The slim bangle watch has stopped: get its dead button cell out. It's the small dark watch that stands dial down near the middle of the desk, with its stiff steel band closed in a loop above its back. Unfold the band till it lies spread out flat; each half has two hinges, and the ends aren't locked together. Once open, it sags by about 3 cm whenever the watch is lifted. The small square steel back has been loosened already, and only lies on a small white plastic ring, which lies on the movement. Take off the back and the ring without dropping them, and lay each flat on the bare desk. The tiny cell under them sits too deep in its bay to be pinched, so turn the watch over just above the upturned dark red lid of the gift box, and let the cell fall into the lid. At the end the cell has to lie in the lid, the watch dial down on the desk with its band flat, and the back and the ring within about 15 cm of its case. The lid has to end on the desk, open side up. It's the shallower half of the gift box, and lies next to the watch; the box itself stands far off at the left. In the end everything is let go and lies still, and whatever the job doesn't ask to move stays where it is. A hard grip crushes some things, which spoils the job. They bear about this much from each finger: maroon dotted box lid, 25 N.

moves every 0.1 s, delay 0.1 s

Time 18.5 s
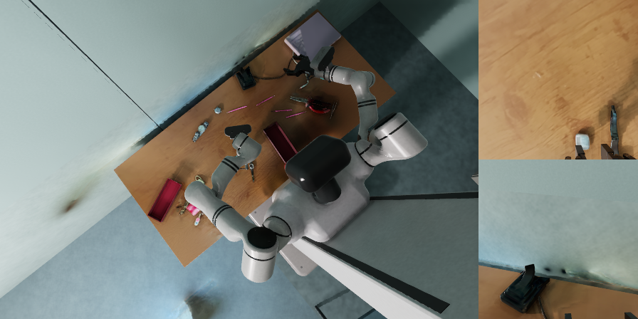C581 R550772395435558549558497581064e613735304 L504799294500600500599500513026e473714252

L509499489
L510499487
L512499486
L509499490
L505499494
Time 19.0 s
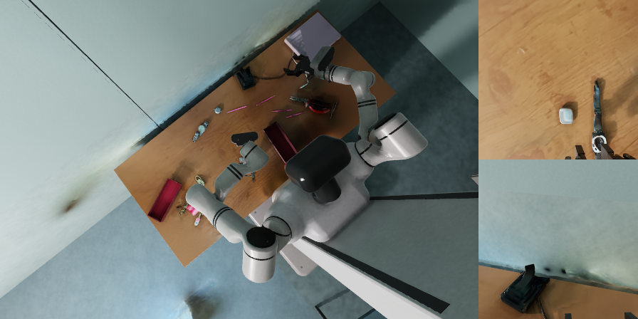C581 R550772395435558549558497581064e613735304 L509798287500600500599500513026e473716250

L504499495
L504499495e497497501
L505499494e497496502
L504499496
L505499495
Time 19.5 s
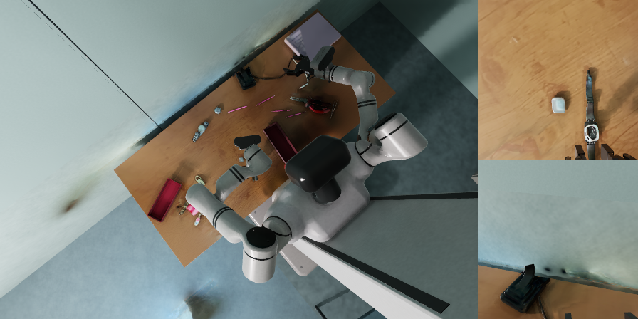C581 R550772395435558549558497581064e613735304 L511798285500600499599500513026e473716250

L504499496
L503500497
hold
hold
hold
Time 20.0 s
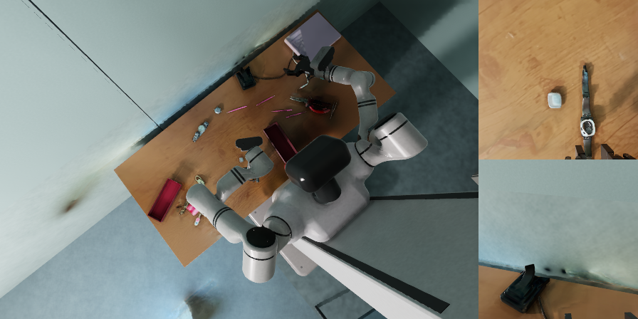C581 R550772395435558549558497581064e613735304 L513797283500600500599500513026e473716250

hold
L500502506
L499504511
L499504513
L500503509
L500504507
L500505506
